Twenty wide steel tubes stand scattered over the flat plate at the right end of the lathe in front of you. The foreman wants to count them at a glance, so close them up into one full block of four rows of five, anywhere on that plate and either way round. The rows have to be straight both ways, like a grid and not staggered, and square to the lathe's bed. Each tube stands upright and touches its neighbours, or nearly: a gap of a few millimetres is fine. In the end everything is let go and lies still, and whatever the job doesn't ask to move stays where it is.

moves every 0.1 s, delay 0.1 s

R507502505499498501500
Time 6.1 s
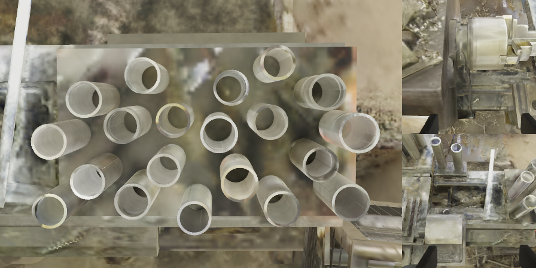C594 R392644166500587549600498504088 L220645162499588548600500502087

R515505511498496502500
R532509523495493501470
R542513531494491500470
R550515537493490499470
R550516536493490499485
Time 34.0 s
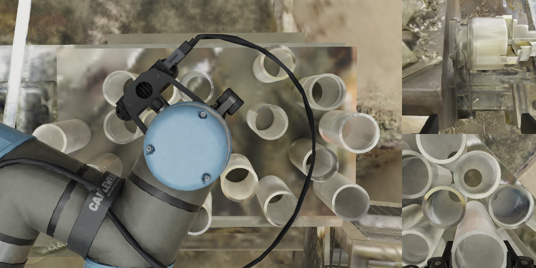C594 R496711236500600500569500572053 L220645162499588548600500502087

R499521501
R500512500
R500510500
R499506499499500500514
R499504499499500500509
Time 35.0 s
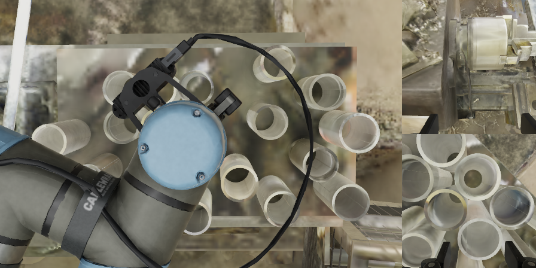C594 R495709235500600500574500568062 L220645162499588548600500502087

R468499466500544501500
R472502470500538501500
R481503480500526500500
R491504492500511500500
R496502496500505500500
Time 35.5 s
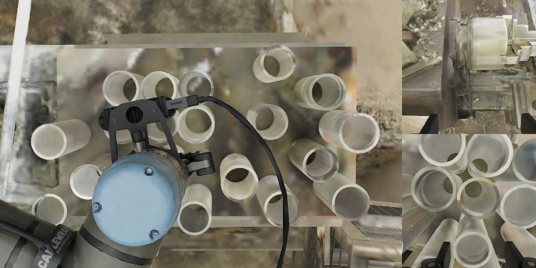C594 R484709223500600500598500522062 L220645162499588548600500502087

hold
R500502499
R500502499
R500502499
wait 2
R500512499
R500523499
R500528500
R500526500
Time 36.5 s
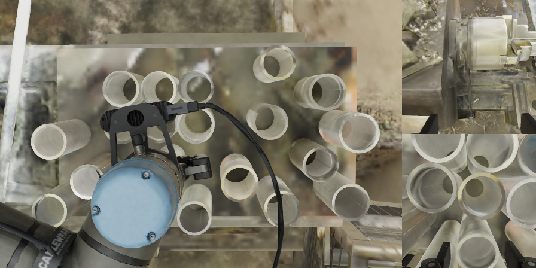C594 R484714223500600500598500520062 L220645162499588548600500502087

R500514500499500500471
R500504500499500500471
R500488501500500500471
R500479501500500500485
R506474503500500500485
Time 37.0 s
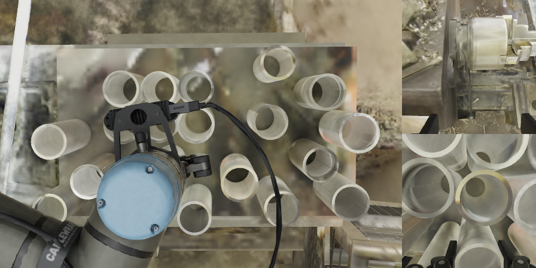C594 R484717222500600499598500520048 L220645162499588548600500502087

R513475504500500500485
R524486506
R529495506
R525500506
R517500504
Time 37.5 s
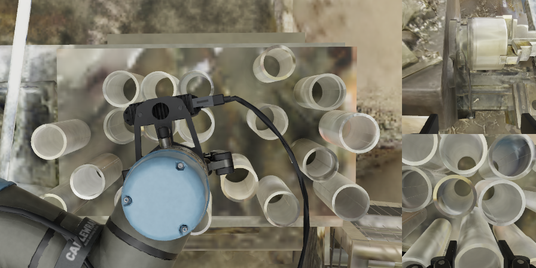C594 R492709224500600499598500520048 L220645162499588548600500502087

R508500502
R504499501
hold
hold
R501512501
R501525501
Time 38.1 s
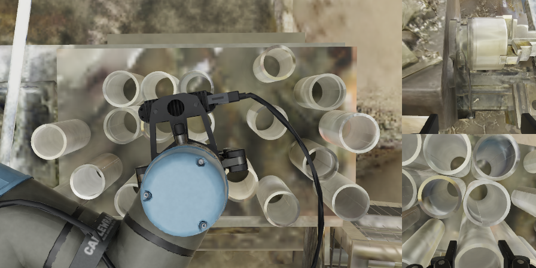C594 R495710225500600499598501520048 L220645162499588548600500502087

R500527501
R500518501
R500509501
R500507501
R500503500500500500514
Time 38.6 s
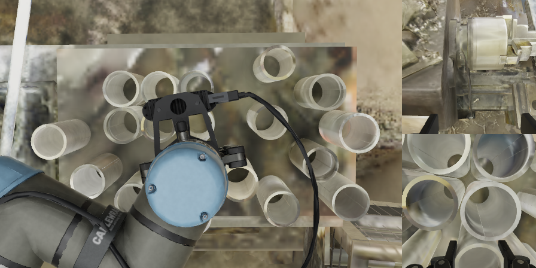C594 R495718226500600500598500520048 L220645162499588548600500502087

R500502500500500500510
R499488500500500500510
R500473500
R500468500
R500473500
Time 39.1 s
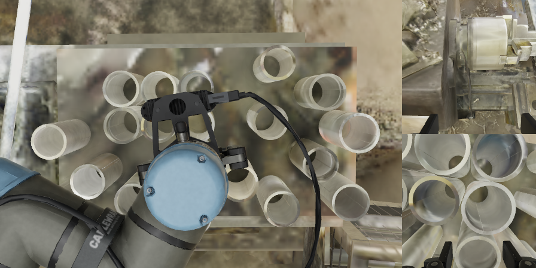C594 R495713226500600500598500520058 L220645162499588548600500502087

R499485488500508500500
R499490476500516500500
R499498456500530500500
R499502445500538500500
R499505452500533500500
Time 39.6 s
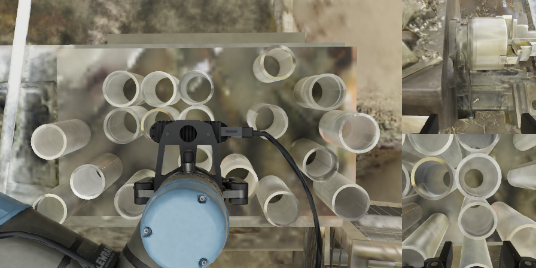C594 R495707218500600499600500502058 L220645162499588548600500502087

R499504467501523500500
R499503486501509500500
R500500494500504500500
hold
hold
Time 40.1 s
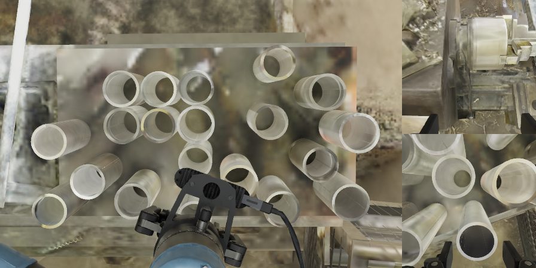C594 R495709204500600500595500468058 L220645162499588548600500502087

hold
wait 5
R499512500
R499522500
R500528500
R501524500
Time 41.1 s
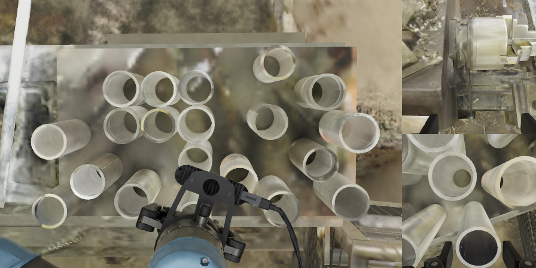C594 R495714204499600500595500468058 L220645162499588548600500502087

R500513500500500499476
R500502500500500499476
R500486500501500500476
R501475500501500500485
R501470509501506500485
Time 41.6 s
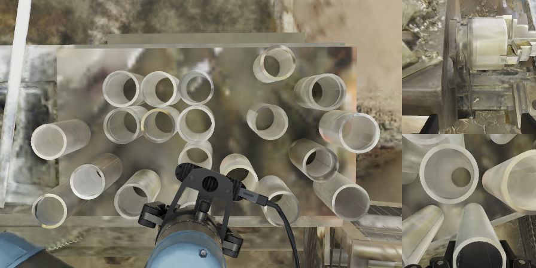C594 R495717203500600499595500468050 L220645162499588548600500502087

R502474517500512499485
R502485522501514500490
R501494518501512500490
R500499510501507500490
R500498505500503500490
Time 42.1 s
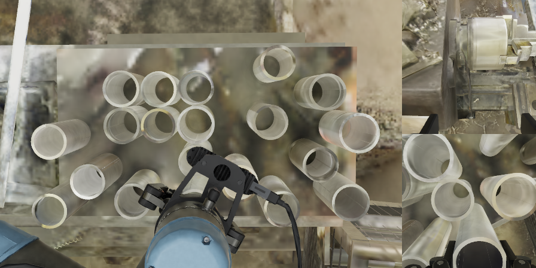C594 R495710210500600500589500453050 L220645162499588548600500502087

R501498501
R501498501
R501498500
R501498501
R501498501
R500498501
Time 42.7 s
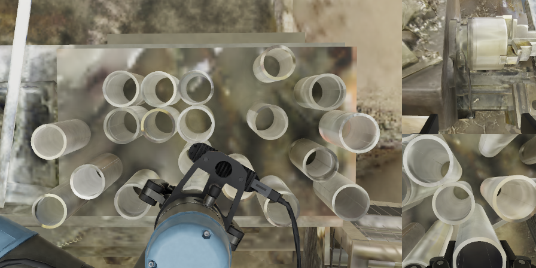C594 R495710211500600499588500452050 L220645162499588548600500502087

hold
hold
R500513500
R500527501
R500529500
R500521500
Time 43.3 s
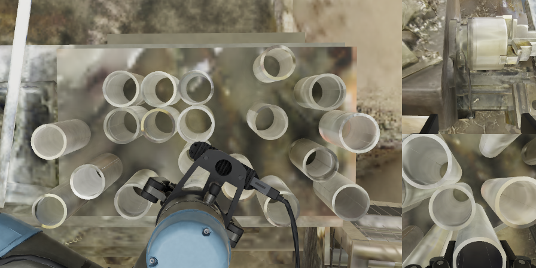C594 R495715211500600500588500452050 L220645162499588548600500502087

R499511500
R499509500
R499505500500500500514
R500503500500500500511
R500486500500500500511
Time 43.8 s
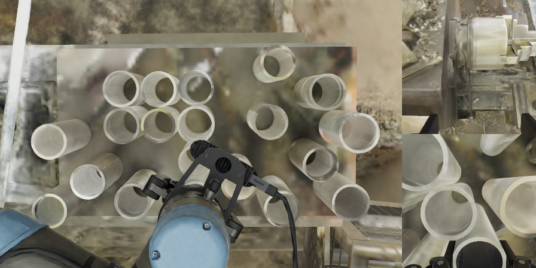C594 R495719211500600500588500452053 L220645162499588548600500502087

R500470500500500500506
R499466500
R499475499
R486487498499511500500
R473492498499522500500
